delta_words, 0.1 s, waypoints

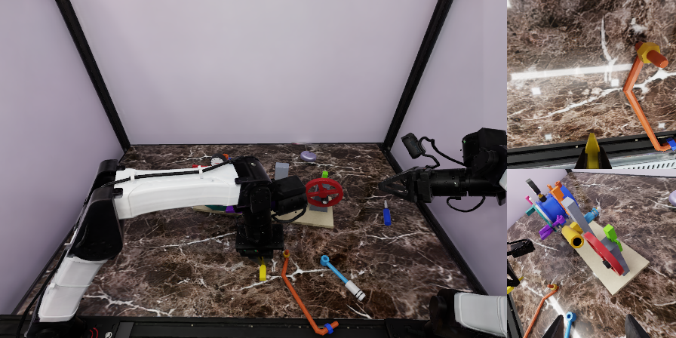R 310 416 428, -74 47 47, 66 38 65, 47. L 11 544 308, 8 99 -10, 100 -8 -5, 9. Camera 634, -1 65 76, 100 2 0

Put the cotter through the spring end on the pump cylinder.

R left 5 down 5 away 10 tipaway 0 L up 60 away 20 tipnear 2 ccw 6 tipright 5 close 9
